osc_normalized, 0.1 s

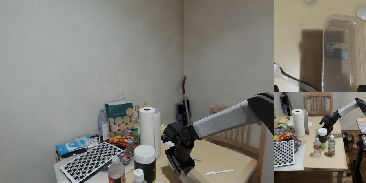R 478 -21 59, 43 -24 -87, -32 -94 11, 38. Camera 156 441 518, 80 -58 -14, -59 -80 -4

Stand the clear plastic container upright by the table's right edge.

[-0.007, -0.001, -0.017, 0.007, 0.009, 0.000, -0.04]
